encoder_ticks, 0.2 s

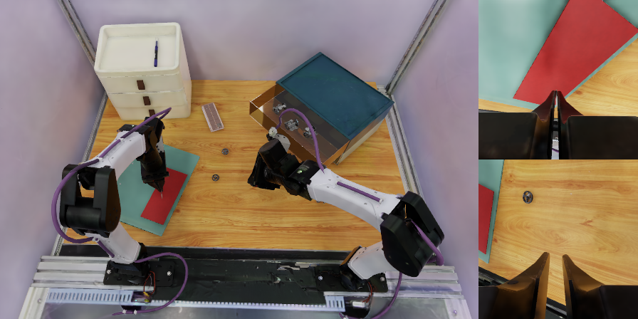R joints 45 84 55 -19 4 47, 259 -22 116, 51 43 -74, 9 -89 -46, 17. L joints -5 95 64 -56 -1 -18, 258 275 59, 4 2 -100, 22 -98 -1, 0. Camera -164 1 957, 51 2 -86, 3 -100 -1
2565,3006,2678,1831,2089,2583,17,1990,3129,2772,1407,2035,1844,0

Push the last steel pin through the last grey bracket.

2576,2987,2633,1916,2048,2556,17,1964,3106,2798,1403,2146,1788,0
